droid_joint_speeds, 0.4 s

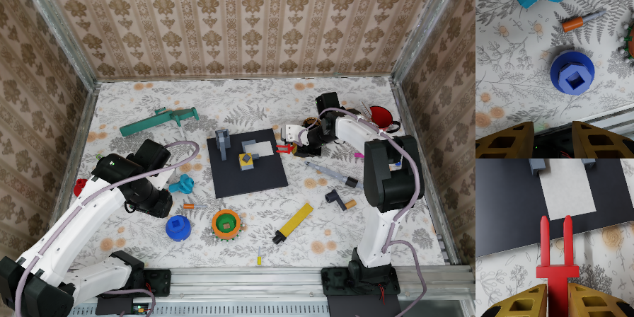R joints 7 111 74 -36 -28 -76, 395 -162 60, 19 50 -85, 98 -5 19, 13. L joints -31 63 60 -79 -1 -9, 160 224 163, 11 -4 -99, -32 -95 0, 25. Camera -161 0 965, 50 2 -87, 0 -100 -2

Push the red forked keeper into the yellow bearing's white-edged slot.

[0.21, -0.10, -0.15, 0.16, 0.04, -0.03, 1.00, 0.00, 0.00, 0.00, 0.00, 0.00, 0.00, 0.74]
